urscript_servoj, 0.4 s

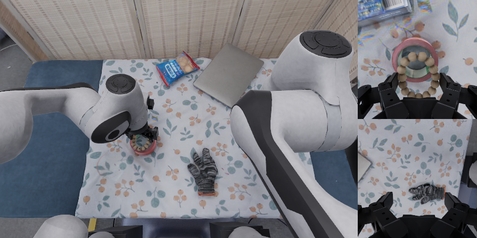R joints 1 -40 0 -154 0 112 44, 325 -242 300, -3 1 -100, -100 -4 3, 85. L joints 72 22 -88 -149 34 139 -78, 381 107 103, -8 2 -100, -20 -98 0, 67. Camera 120 -34 868, 40 0 -92, -3 -100 -1
servoj([0.0157, -0.6935, -0.0010, -2.6825, 0.0070, 1.9579, 0.7668]) # right
rq_move(0) # right
servoj([1.2636, 0.3776, -1.5401, -2.6033, 0.5951, 2.4337, -1.3667]) # left
rq_move(55) # left

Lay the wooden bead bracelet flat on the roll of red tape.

servoj([1.2295, 0.3894, -1.5013, -2.5735, 0.5907, 2.4110, -1.3361]) # left
rq_move(174) # left
